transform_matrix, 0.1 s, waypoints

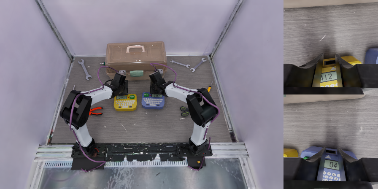R 387 -90 57, 63 11 -77, 3 -99 -12, 30. L 385 116 46, 61 -16 -78, -9 -99 13, 31. Camera -171 -9 972, 50 1 -87, -1 -100 -1
right matrix: 0.777 0.029 0.629 0.387 -0.054 -0.992 0.112 -0.090 0.628 -0.121 -0.769 0.057; gripper: 0.030
left matrix: 0.787 -0.088 0.611 0.385 0.011 -0.988 -0.157 0.116 0.617 0.130 -0.776 0.046; gripper: 0.031

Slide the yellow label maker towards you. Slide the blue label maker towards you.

right matrix: 0.826 0.028 0.562 0.317 -0.040 -0.993 0.108 -0.100 0.562 -0.112 -0.820 0.037
left matrix: 0.821 -0.075 0.565 0.324 0.009 -0.990 -0.144 0.106 0.570 0.123 -0.812 0.036; gripper: 0.030
